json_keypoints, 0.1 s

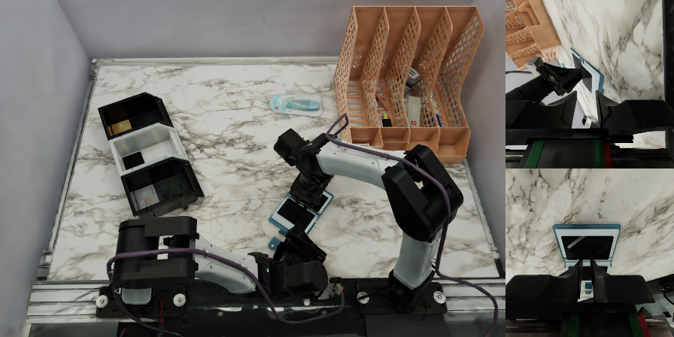R 248 -97 20, 17 -14 -98, -60 -80 1, 18. L 142 -66 53, 67 -49 -56, -44 34 -83, 40. Camera -170 43 955, 49 0 -87, -1 -100 0
{"right": {"points": [228.6, -80.3, 137.4, 259.7, -81.5, 20.0, 237.1, -112.0, 20.5]}, "left": {"points": [61.2, -7.8, 119.4, 128.8, -55.9, 27.6, 155.4, -76.3, 77.6]}}

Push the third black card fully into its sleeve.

{"right": {"points": [228.8, -80.8, 133.7, 257.7, -82.4, 15.8, 235.6, -112.2, 16.6]}, "left": {"points": [61.2, -7.8, 119.4, 128.9, -55.9, 27.8, 155.3, -76.2, 77.5]}}
